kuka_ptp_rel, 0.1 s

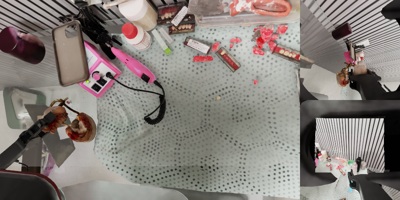R joints -22 99 -27 -99 -87 -101 118, 241 -426 234, 76 29 -58, 37 -93 1, 66. L joints 50 -95 98 90 49 62 -134, 170 237 109, 71 -57 -42, 14 -47 87, 60. Camera 158 -200 727, 9 32 -94, 4 -95 -32

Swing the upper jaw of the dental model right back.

L: PTP_REL {A1 -1.83, A2 1.90, A3 0.38, A4 -0.83, A5 -1.15, A6 0.42, A7 -4.26}
L: GRIP(56.2)
